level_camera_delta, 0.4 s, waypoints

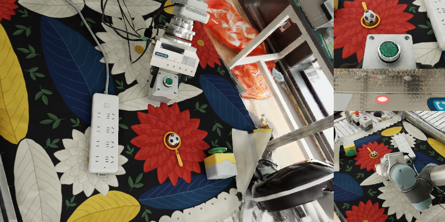R 288 703 438, -1 71 -70, -100 0 2, 70. Camera 760, 36 83 43, 92 -39 0

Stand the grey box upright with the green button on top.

R500503501489500501483
